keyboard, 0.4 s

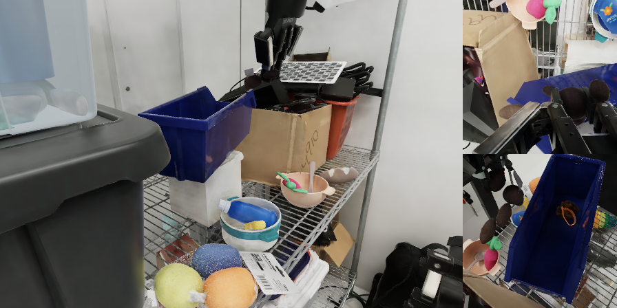R 80 51 585, -12 94 31, -61 18 -77, 28. Camera 380, 0 36 93, 100 1 0

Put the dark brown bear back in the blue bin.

> a80 f6 w17 x28
